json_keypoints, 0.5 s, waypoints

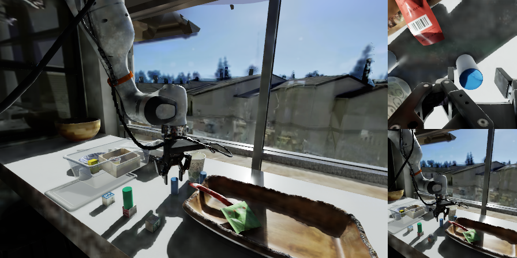R 554 -58 58, -2 0 -100, -87 50 2, 56. Camera 89 -414 389, 84 49 -22, 51 -86 2
{"arm": {"points": [556.0, -58.2, 178.1, 586.8, -77.2, 57.5, 520.8, -38.9, 58.7]}}

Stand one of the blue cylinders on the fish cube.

{"arm": {"points": [558.5, -59.1, 165.7, 591.5, -78.8, 45.9, 526.1, -40.8, 45.5]}}
